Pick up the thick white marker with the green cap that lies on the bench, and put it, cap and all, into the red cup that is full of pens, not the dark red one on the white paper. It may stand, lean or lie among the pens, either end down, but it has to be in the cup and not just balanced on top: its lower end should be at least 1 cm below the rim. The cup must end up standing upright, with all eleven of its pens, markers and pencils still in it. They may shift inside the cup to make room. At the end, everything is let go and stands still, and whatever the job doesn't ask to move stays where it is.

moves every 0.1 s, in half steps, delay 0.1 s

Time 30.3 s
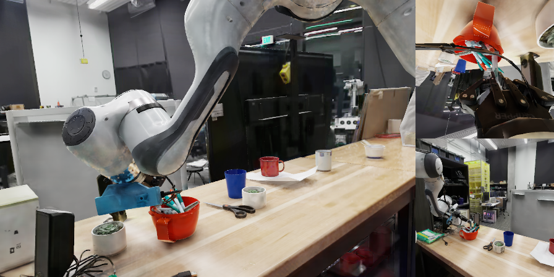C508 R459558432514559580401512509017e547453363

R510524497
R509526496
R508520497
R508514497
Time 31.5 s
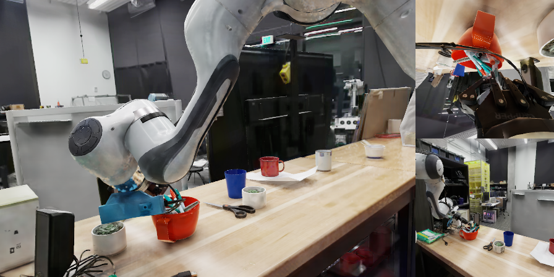C508 R460563432513560579401512507017e546454363

R503490498
R503492498
R503496500
hold
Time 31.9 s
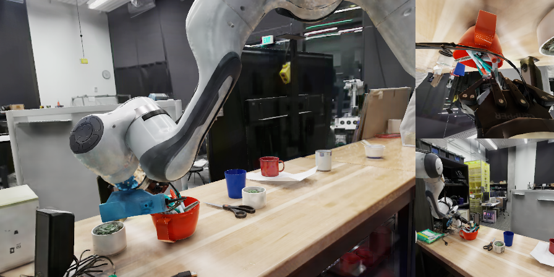C508 R460562431512560579401511507017e547453363

hold
hold
hold
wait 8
R497502500499502498517
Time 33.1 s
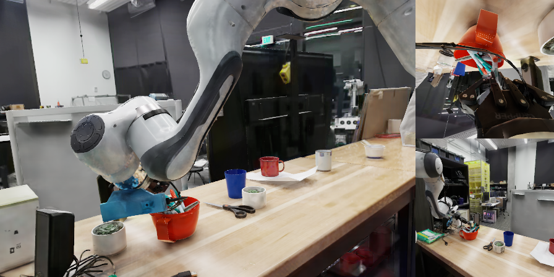C508 R460562432512560579401511507017e547452363

R497502500499502498517
R497502500500502500517
R497502500500502500509
hold
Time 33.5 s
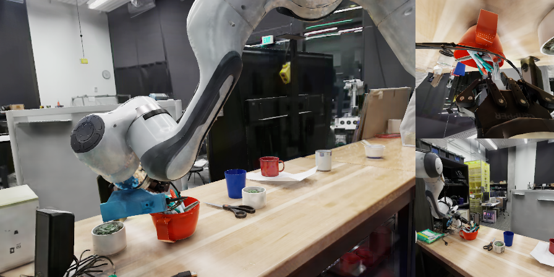C508 R460562432512560579401511507034e547452363

hold
hold
hold
hold
hold
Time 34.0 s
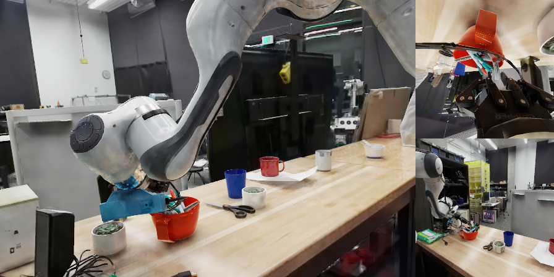C508 R460562432512560579401511507034e547453363

hold
R500486490
R499470478
R496434464
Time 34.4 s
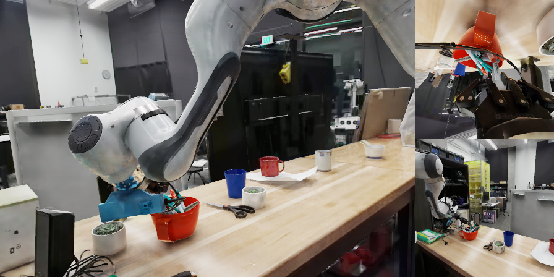C508 R460562431513560579401511508034e547452362

R495400452
R498372452
R503358456
R509382469499494496500
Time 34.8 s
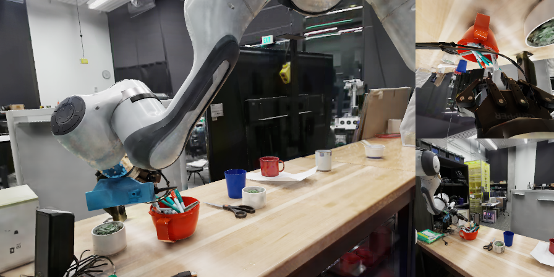C508 R457551425514560579401510510034e549450359

R513410481499494496500
R517450493498496494500
R519476499498496494500
R517490500498496494500
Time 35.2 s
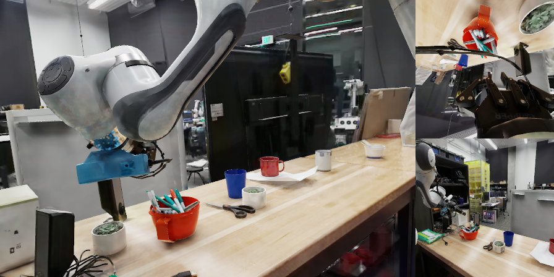C508 R456538422513560579401510509034e554445356

R516492501499496496500
R516492501
R516492501
R516492501
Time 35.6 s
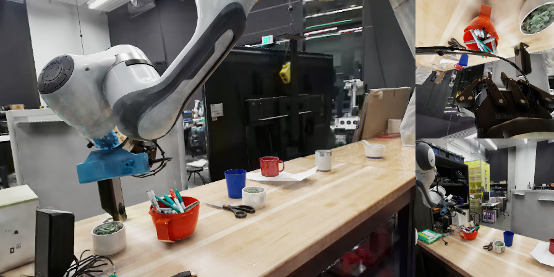C508 R456538422513560579401510509034e554445356

R514492499
R511494502
R507496500
hold
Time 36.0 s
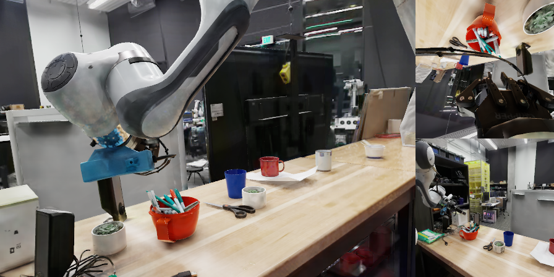C508 R459537422513559579401512508034e555444356

hold
R494504499
R493504500
R493504500
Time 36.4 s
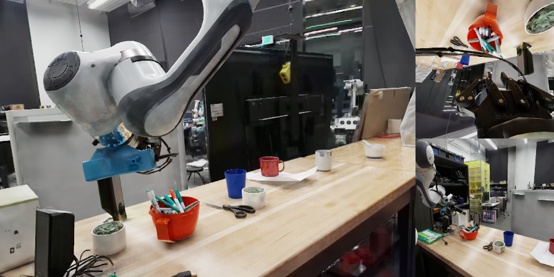C508 R459537422513559579401512508034e556444356

R494504502
R496504501
R496502501
R496502501
